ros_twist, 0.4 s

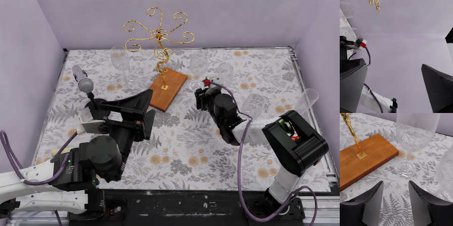R 416 -78 127, 93 34 -14, 35 -94 4, 41. L 175 94 409, 98 -22 0, 0 -1 100, 90. Camera -169 26 934, 52 2 -86, 0 -100 -3

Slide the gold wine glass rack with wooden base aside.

right_twist: {linear: {x: 0.055, y: 0.097, z: -0.096}, angular: {x: 0.07, y: -0.06, z: 0.24}}
right_gripper: {position: 0.040}
left_twist: {linear: {x: -0.004, y: -0.007, z: -0.005}, angular: {x: 0.04, y: -0.02, z: -0.04}}
left_gripper: {position: 0.090}
